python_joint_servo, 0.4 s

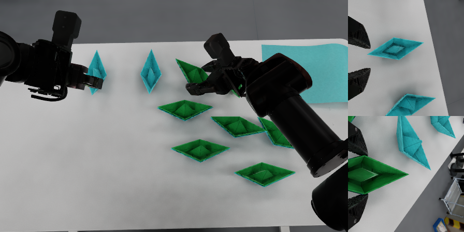R joints -57 -17 58 -49 -31 30 28, 658 -54 34, 45 54 -72, 77 -63 1, 67. L joints -63 41 -50 -76 101 71 44, 583 240 129, 40 -7 -91, -20 -98 -1, 37. Camera 152 1 857, 42 1 -91, 1 -100 0
right.servo_j([-1.000, -0.303, 1.020, -0.852, -0.541, 0.516, 0.494])
right.gripper.move(0.067)
left.servo_j([-1.102, 0.707, -0.875, -1.333, 1.756, 1.246, 0.765])
left.gripper.move(0.037)

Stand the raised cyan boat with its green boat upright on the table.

right.servo_j([-0.989, -0.291, 1.020, -0.824, -0.539, 0.497, 0.486])
right.gripper.move(0.079)
left.servo_j([-1.067, 0.650, -0.870, -1.225, 1.858, 1.078, 0.948])
left.gripper.move(0.038)
